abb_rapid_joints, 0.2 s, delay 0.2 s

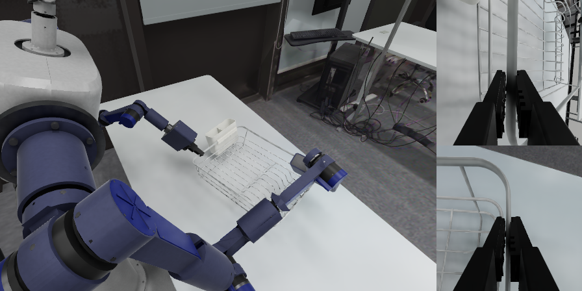R joints -43 87 87 -88 14 79 -16, 681 -259 115, 54 19 -82, 33 -94 0, 4. L joints 63 89 -40 -111 2 62 -78, 386 68 114, 55 -55 -63, 20 -65 74, 7. Camera 80 -602 822, 37 64 -67, 87 -50 0
T_ROB_R: MoveAbsJ [-42.9,86.8,87.3,-87.8,13.8,78.7,-16.1], vmax, fine, tool0;
T_ROB_R: g_MoveTo 3.6;
T_ROB_L: MoveAbsJ [63.0,88.8,-40.3,-110.8,1.5,61.8,-78.1], vmax, fine, tool0;
T_ROB_L: g_MoveTo 6.6;

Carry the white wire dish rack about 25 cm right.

T_ROB_R: MoveAbsJ [-43.1,85.5,89.0,-89.2,15.6,79.8,-16.8], vmax, fine, tool0;
T_ROB_R: g_MoveTo 0.0;
T_ROB_L: MoveAbsJ [62.5,91.2,-39.4,-109.9,3.2,62.5,-78.6], vmax, fine, tool0;
T_ROB_L: g_MoveTo 0.0;
